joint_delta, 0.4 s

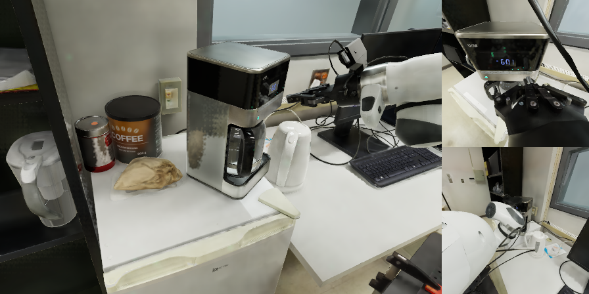R joints 74 -67 -97 -138 -137 173 -118, 573 -43 395, 85 32 -42, 35 -94 0, 0. Camera 159 506 659, 66 -53 -54, -59 -81 7

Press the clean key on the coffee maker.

R533478501524495471512499
